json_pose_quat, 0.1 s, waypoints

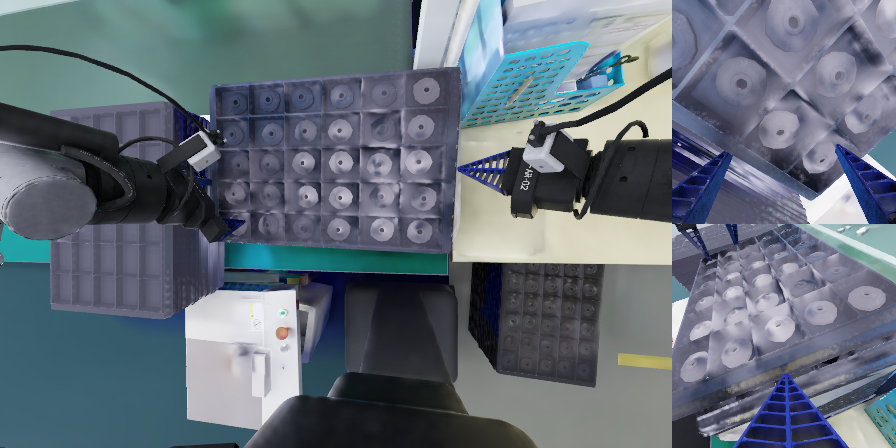R 376 -111 229, 19 86 -48, 94 -29 -14, 0. L 334 311 230, 1 -19 -98, -73 -67 12, 103. Camera 295 -2 721, -1 20 -98, -1 -98 -20
{"right": {"position": [0.376, -0.111, 0.229], "rotation": [0.351, -0.714, -0.479, -0.372], "gripper": 0.000}, "left": {"position": [0.334, 0.311, 0.230], "rotation": [0.085, 0.913, -0.396, 0.045], "gripper": 0.103}}

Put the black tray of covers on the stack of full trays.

{"right": {"position": [0.374, -0.108, 0.230], "rotation": [0.357, -0.709, -0.481, -0.374]}, "left": {"position": [0.333, 0.302, 0.229], "rotation": [0.094, 0.912, -0.396, 0.047]}}
